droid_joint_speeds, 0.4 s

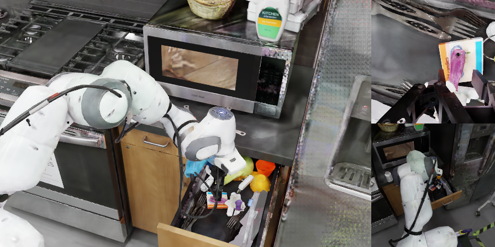R joints -1 53 -21 -97 26 145 36, 615 -241 -74, -1 -3 -100, 95 31 -2, 42. Camera -221 -540 981, 68 34 -65, 45 -89 0

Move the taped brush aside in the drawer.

[-0.05, 0.12, 0.06, 0.05, 0.02, 0.06, -0.02, 0.53]
